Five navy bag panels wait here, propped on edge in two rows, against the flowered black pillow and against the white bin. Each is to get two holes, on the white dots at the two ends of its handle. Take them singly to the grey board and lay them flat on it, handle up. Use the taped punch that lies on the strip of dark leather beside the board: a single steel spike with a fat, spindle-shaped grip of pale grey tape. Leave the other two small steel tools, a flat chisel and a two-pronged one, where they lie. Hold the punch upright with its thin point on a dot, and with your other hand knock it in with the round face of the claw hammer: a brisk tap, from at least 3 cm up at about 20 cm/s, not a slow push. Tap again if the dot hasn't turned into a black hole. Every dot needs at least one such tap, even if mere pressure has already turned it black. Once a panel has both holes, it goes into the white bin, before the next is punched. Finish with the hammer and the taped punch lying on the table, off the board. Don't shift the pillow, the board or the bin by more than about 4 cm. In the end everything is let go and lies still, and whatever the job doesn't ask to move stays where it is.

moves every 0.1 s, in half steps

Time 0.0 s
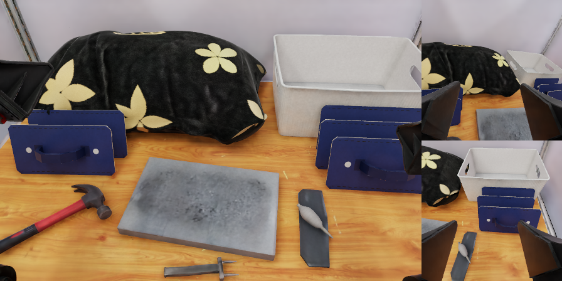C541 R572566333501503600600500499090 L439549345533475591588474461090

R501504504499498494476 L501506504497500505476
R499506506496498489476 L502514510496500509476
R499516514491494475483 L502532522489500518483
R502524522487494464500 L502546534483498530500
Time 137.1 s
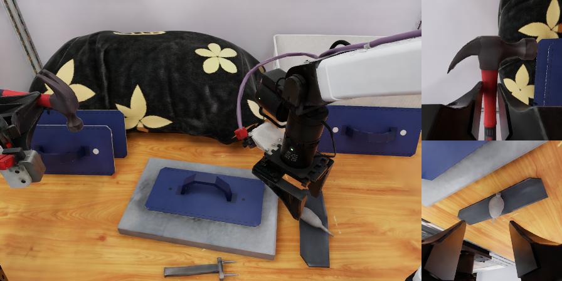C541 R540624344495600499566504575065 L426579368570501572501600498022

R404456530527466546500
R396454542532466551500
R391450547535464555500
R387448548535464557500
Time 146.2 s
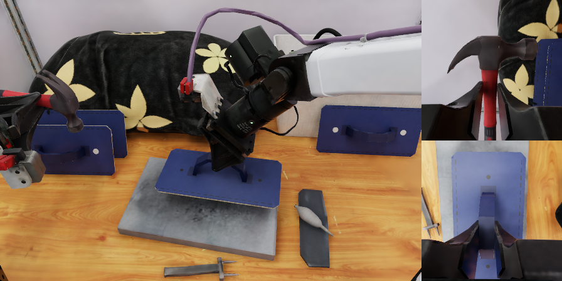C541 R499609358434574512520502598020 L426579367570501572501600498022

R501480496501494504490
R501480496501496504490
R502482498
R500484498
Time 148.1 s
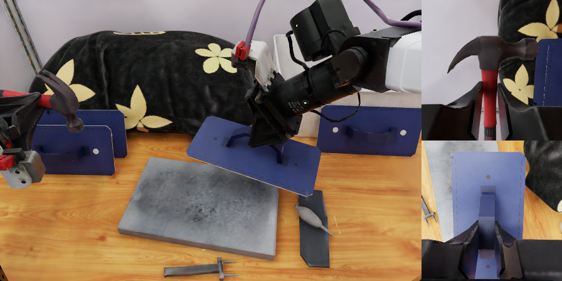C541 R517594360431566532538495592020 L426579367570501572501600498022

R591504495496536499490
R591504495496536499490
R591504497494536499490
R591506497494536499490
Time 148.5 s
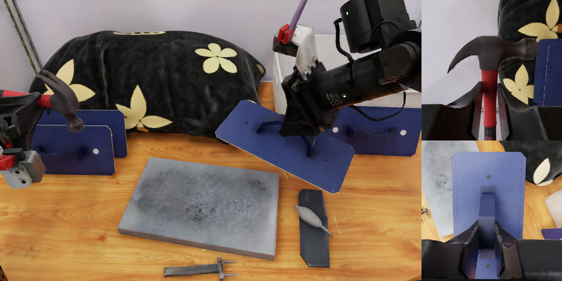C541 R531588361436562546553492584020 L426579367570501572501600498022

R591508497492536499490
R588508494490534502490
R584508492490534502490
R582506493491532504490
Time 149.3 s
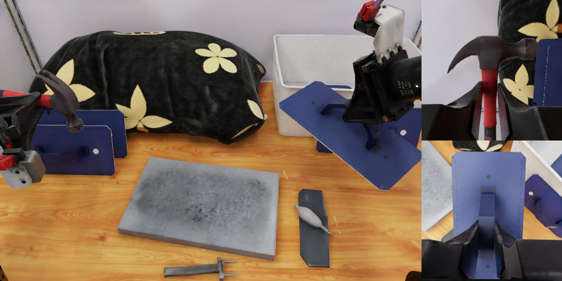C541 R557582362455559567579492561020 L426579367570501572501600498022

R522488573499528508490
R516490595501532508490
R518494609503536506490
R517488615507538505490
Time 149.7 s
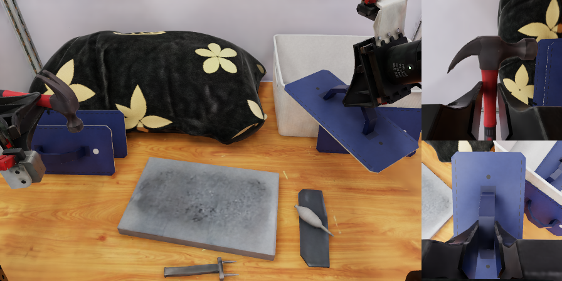C541 R559580372461559571586496551020 L426579367570501572501600498022

R516480619511538504490
R518478621513540504490
R518480621513542504490
R518480621511542504490
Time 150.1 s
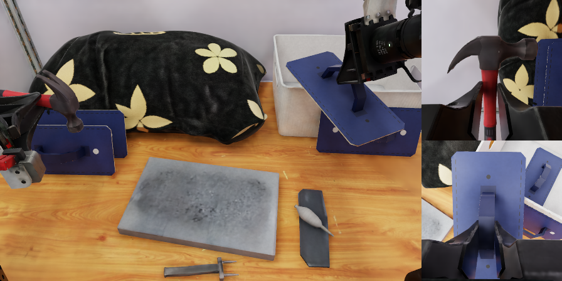C541 R561578386471557577593496538020 L426579367570501572501600498022

R518480621511542506490
R520480620513542506490
R520482618513542506490
R520482616513542504490
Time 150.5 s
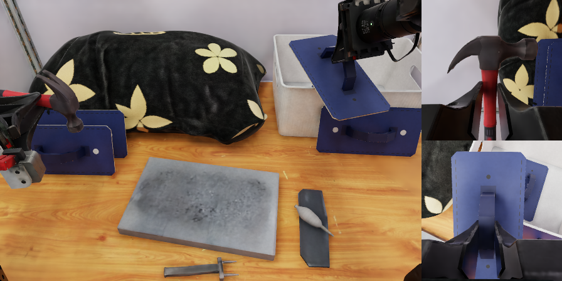C541 R562575401482554582597497523020 L426579367570501572501600498022

R518482617513542504490
R517482615513542504490
R517484613513544506490
R519486612511542506490
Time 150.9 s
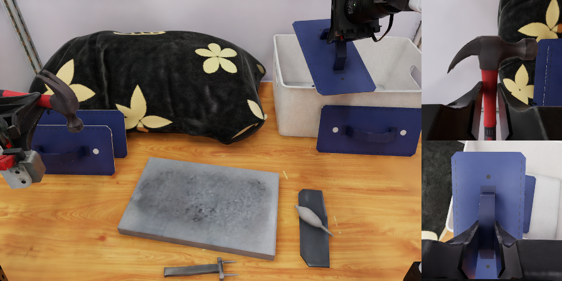C541 R564572416494551586600498508020 L426579367570501572501600498022

R519490612511540504490
R519498610509532502490
R517510603504526501490
R514522597500520502490
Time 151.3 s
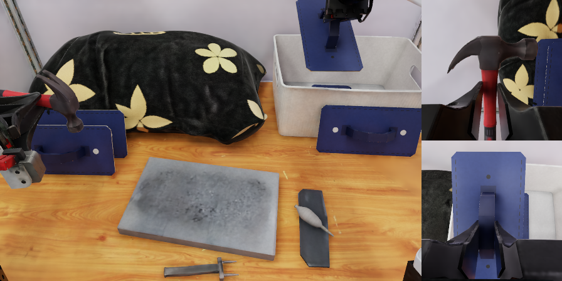C541 R566567432503546589600500497020 L426579367570501572501600498022

R514530595496516501490
R513548579492512501490
R511566561490510500490
R510596533484510499490
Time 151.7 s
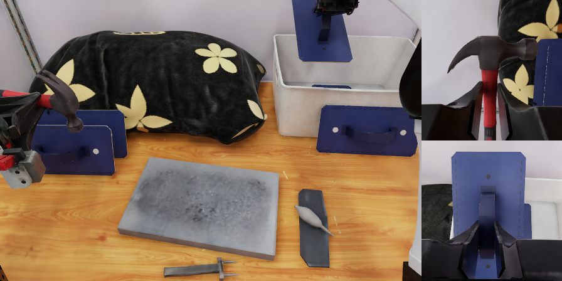C541 R565570443504547588600500496020 L426579367570501572501600498022

R512610520482510499490
R513616514484510501490
R512630512482510501490
R512638512482510501490
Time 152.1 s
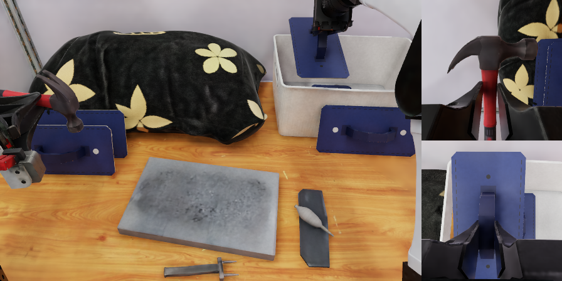C541 R566583443504555583600499495020 L426579367570501572501600498022

R509630517484510501490
R508626519486508503490
R508628519484508501490
R507632517480508502490
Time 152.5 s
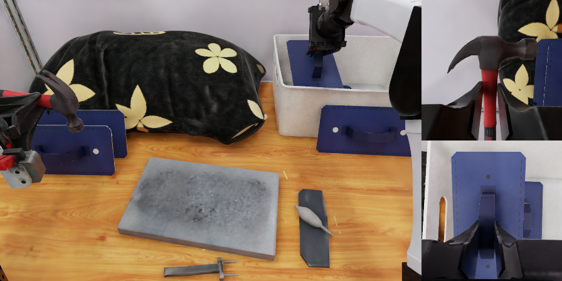C541 R566597443505562578600499495020 L426579367570501572501600498022

R508636513476508502490
R506630511476508502490
R508610509480508502490
R507586507484508501490
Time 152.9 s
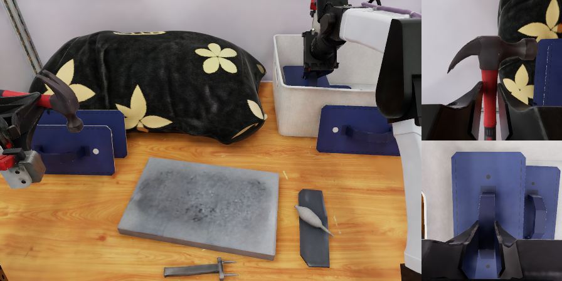C541 R566613443504571570600500495020 L426579367570501572501600498022

R507570505490508500490
R507562505492508499490
R507560505494508499490
R507562505494508499490
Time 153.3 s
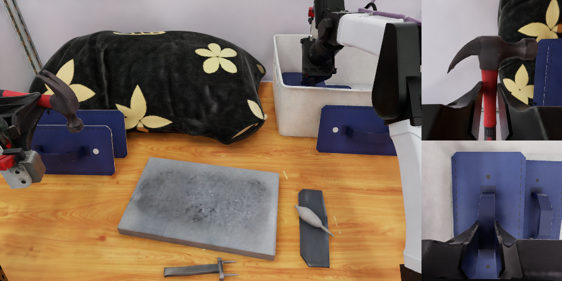C541 R566617443504573568600500495020 L426579367570501572501600498022

R509562504494508499490
R509558504496508499490
R509558506496508499490
R509560506498508498490
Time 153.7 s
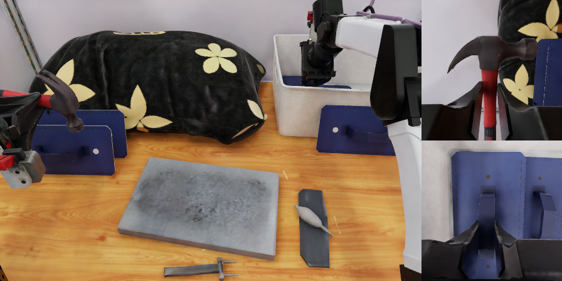C541 R566619443504574567600500495020 L426579367570501572501600498022

R509562506498508498490
R507560505498508498490
R509556502496508499490
R509554502496508499490
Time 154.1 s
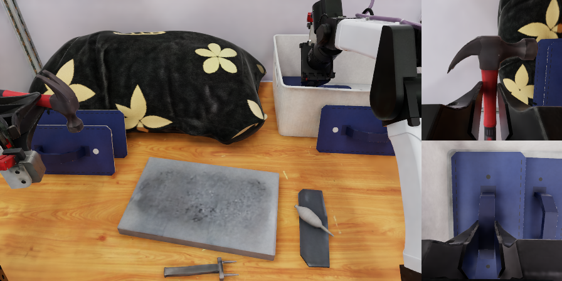C541 R566620443504573568600500494020 L426579367570501572501600498022

R509554502496508499490
R509554502496508499490
R506550501496506499490
R507534497496506499490
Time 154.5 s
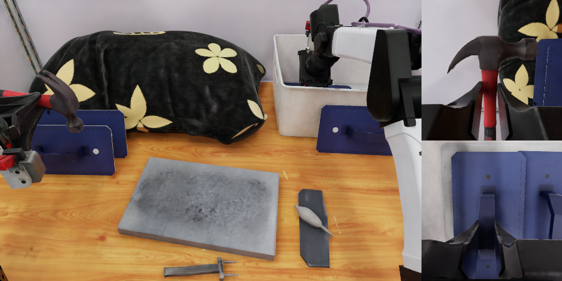C541 R566626444504575566600500493020 L426579367570501572501600498022

R508510501
R506498501
R504498499
hold
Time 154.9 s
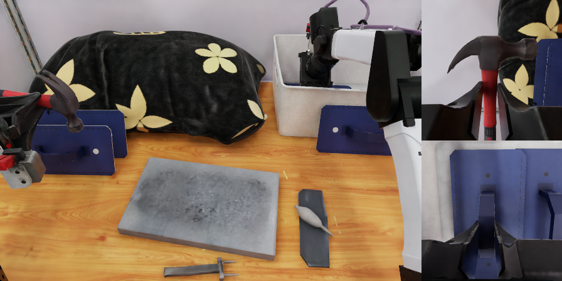C541 R567627444506575566600500491020 L426579367570501572501600498022

hold
hold
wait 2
R498498500500498500540
R498498500500498500540
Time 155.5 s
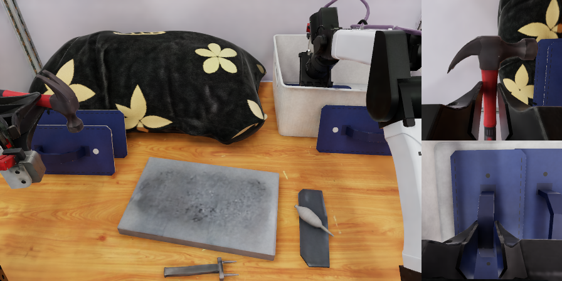C541 R567627444506575566600500491039 L426579367570501572501600498022

R498498500500498500540
R498498500500498500510
R500498500500500500506
hold
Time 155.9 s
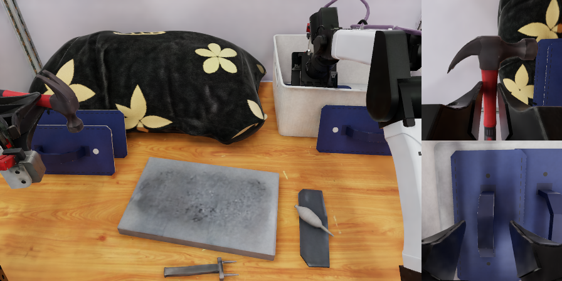C541 R567627444506575566600500491065 L426579367570501572501600498022

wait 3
R499482494
R497468486
R496428470
R496390454
R495350438
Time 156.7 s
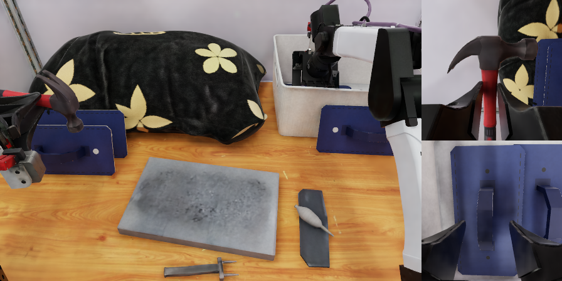C541 R567623441506576565600500491065 L426579367570501572501600498022

R495362450
R496358444504498499500
R502386433501496494500
R505402416498492490500
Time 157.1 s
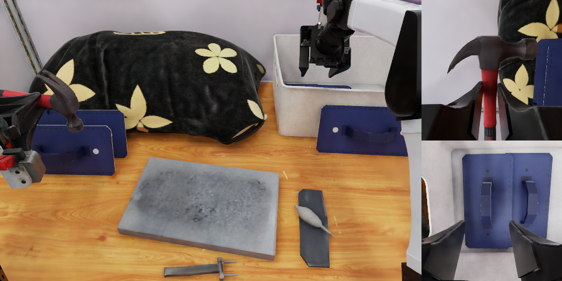C541 R567605435506574567600500491065 L426579367570501572501600498022

R513412404499490486500
R518420401503486481500
R523428404506484479500
R524436408506482477500
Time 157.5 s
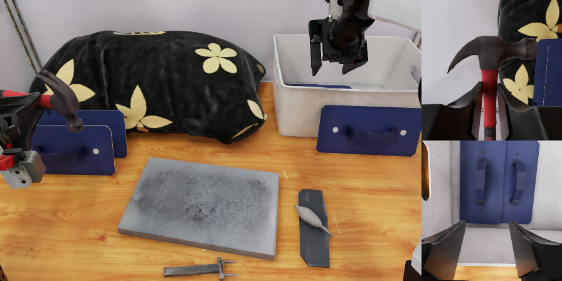C541 R569596421507574567600493497065 L426579367570501572501600498022

R523438418510480476500
R527438426514480475500
R532454433515476469500
R536466440516472465500
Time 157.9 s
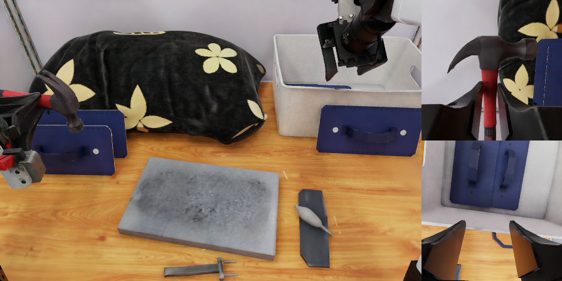C541 R572591408508572569598482507065 L426579367570501572501600498022

R538484450519468458500
R537494459520464454500
R536498463521462451500
R537490469523460451500
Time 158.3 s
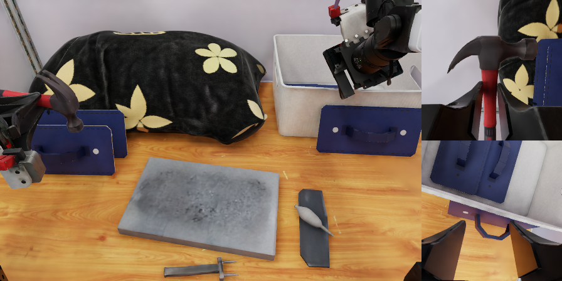C541 R578595399509568573591464522065 L426579367570501572501600498022

R535486471526460452500
R533484471526458452500
R529486470526458452500
R525488471524456453500
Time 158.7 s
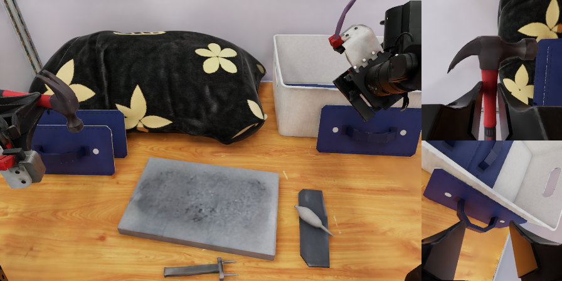C541 R584598392510560579576444533065 L426579367570501572501600498022

R523490471524454453500
R521492472524454453500
R521494472524454453500
R517494472523452451500
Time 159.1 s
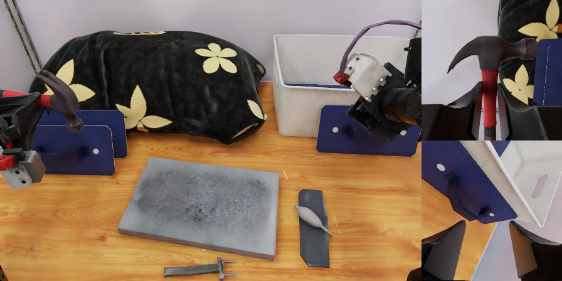C541 R590602385507554584556428542065 L426579367570501572501600498022

R514496475523452451500
R510502476524452453500
R501518486522454455500
R493528495521456459500
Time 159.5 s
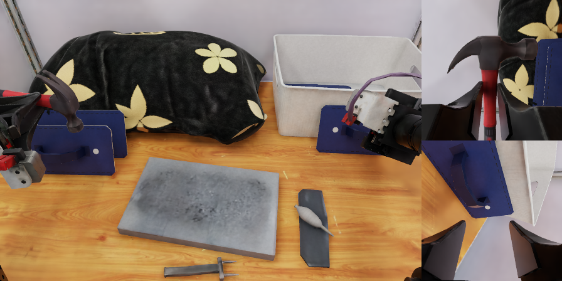C541 R594606379503549587535418545065 L426579367570501572501600498022

R487520506518464468500
R484518513516468475500
R486514513514474479500
R486518511513478481500
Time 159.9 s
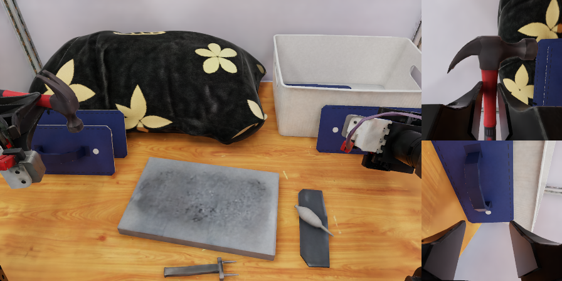C541 R594611379497544590518412544065 L426579367570501572501600498022

R487520506512482486500
R487516505510484488500
R491508504510486490500
R491506504508486490500
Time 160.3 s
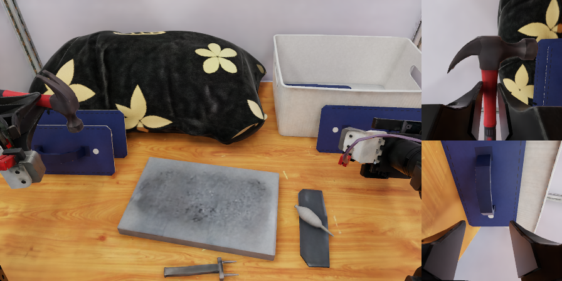C541 R593615380494542591510410542065 L426579367570501572501600498022

R490510502507488493500
R488516500505488493500
R487516498503488495500
R489510498504490497500
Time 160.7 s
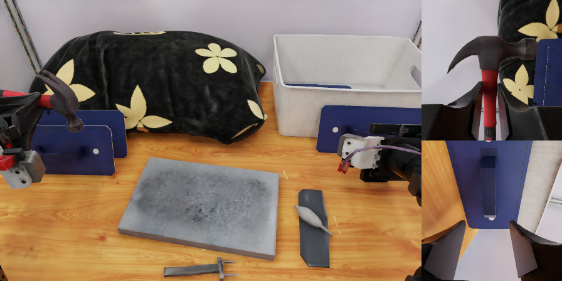C541 R593617380493541591505409541065 L426579367570501572501600498022

R491502498504492497500
R489502498502494500500
R489506496500494500500
R489508496500494502500
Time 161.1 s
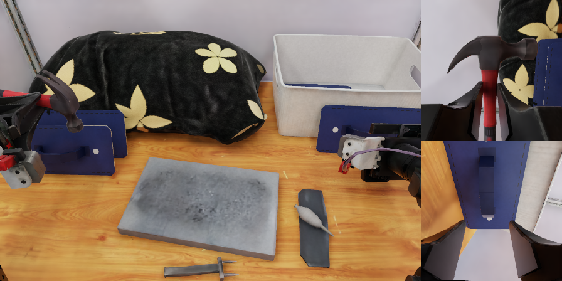C541 R593617380493540591504408540065 L426579367570501572501600498022

R489508496
R491506498
hold
hold
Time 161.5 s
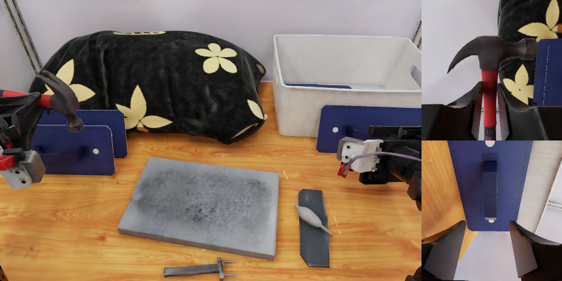C541 R592617380490539591504408540065 L426579367570501572501600498022

hold
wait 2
R501500504
R500500510
R498500525500500498500
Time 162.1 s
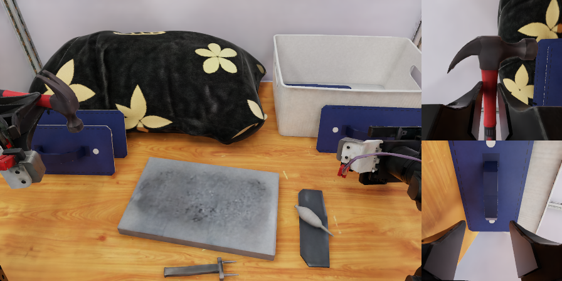C541 R592618380490540591504409541065 L426579367570501572501600498022

R499500537
R501490540
R504482544507502495500
R506478542509502494500
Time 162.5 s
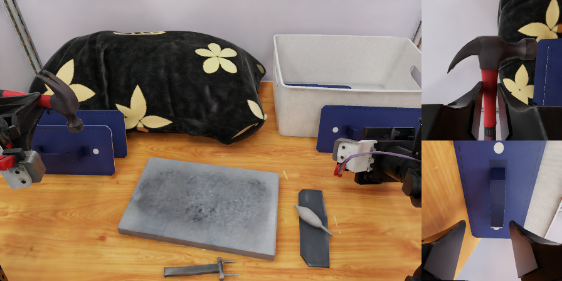C541 R591621383489542590504410543065 L426579367570501572501600498022

R507482539507504495500
R507484537507504495500
R506482533507504495500
R506482533507504497500
